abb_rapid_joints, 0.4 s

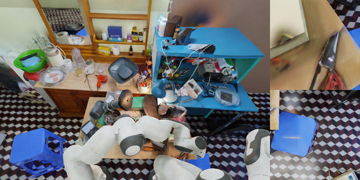R joints -17 -31 -57 -134 -28 113 -17, 71 -711 347, -1 0 -100, 6 -100 0, 23. L joints -54 48 -27 -91 39 135 -27, 182 -423 96, 15 -5 -99, -47 -88 -3, 51. Camera -112 -23 1149, 63 0 -78, 2 -100 2
T_ROB_R: MoveAbsJ [-17.2,-30.8,-57.3,-133.9,-28.3,113.2,-17.3], vmax, fine, tool0;
T_ROB_R: g_MoveTo 23.0;
T_ROB_L: MoveAbsJ [-54.0,48.2,-26.6,-90.7,39.1,134.6,-26.8], vmax, fine, tool0;
T_ROB_L: g_MoveTo 51.2;

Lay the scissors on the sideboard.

T_ROB_R: g_MoveTo 24.2;
T_ROB_L: MoveAbsJ [-58.6,58.3,-22.2,-78.6,41.1,135.5,-31.3], vmax, fine, tool0;
T_ROB_L: g_MoveTo 56.8;
